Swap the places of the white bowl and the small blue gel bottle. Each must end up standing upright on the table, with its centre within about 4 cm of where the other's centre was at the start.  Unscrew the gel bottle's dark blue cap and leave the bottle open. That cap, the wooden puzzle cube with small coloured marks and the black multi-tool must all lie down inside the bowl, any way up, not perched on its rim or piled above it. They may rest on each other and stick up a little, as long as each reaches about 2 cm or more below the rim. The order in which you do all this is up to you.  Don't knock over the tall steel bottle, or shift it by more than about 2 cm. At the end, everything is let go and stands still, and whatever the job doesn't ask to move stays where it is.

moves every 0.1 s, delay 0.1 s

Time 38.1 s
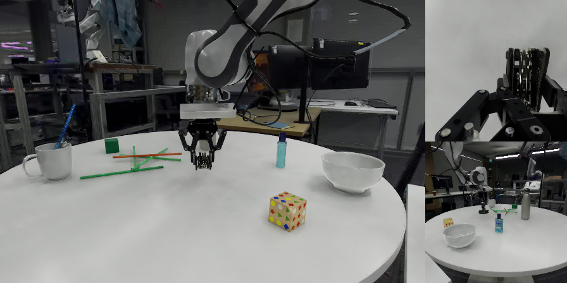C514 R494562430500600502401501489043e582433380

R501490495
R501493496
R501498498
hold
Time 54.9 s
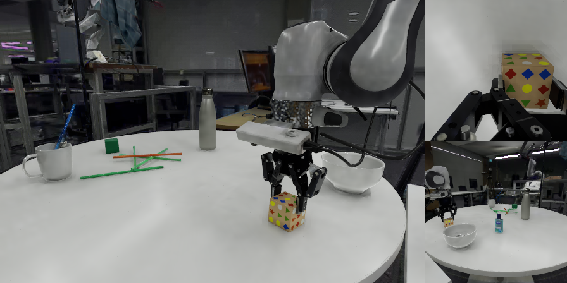C514 R541567376500600500436500577055e607411356

R501500500500500500514
hold
R501486499500500500460
R501472499500500500460
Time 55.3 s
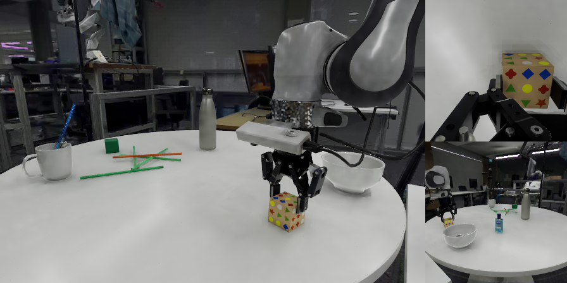C514 R541567376500600500436500577062e607411355

R501460499501499500460
R503450500502499500460
R504458500503499500460
R505469498503499500460
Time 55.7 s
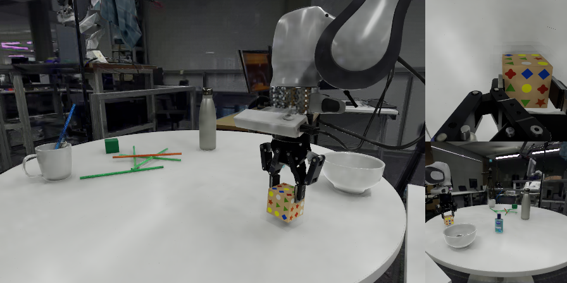C514 R540561376500600498437502578055e610409350

R505481495
R506490493
R507494493
R507494493
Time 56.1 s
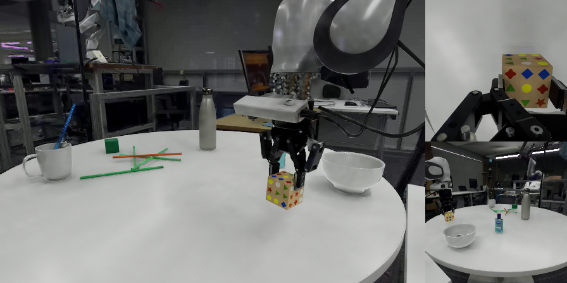C514 R539555378500600500437500578055e615408344

R505494494
R504494497
R502495499
R501498500
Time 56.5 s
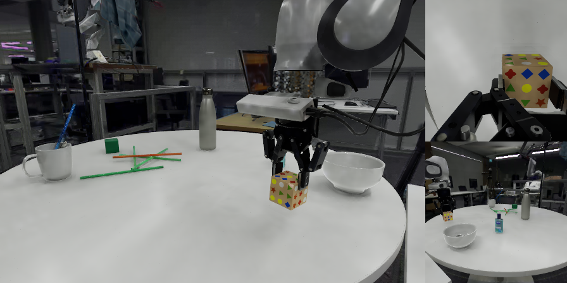C514 R541554376500600500436500577055e617408342

hold
hold
R499502500
R499502500
